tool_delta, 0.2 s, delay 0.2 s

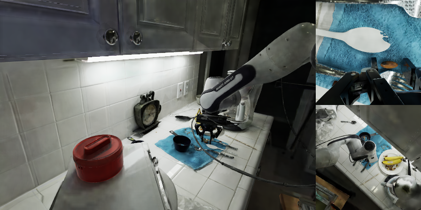R 269 492 799, 0 100 1, -96 0 29, 35. Camera 506, 1 34 94, 100 -2 0

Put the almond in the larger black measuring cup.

R501501501500501501465
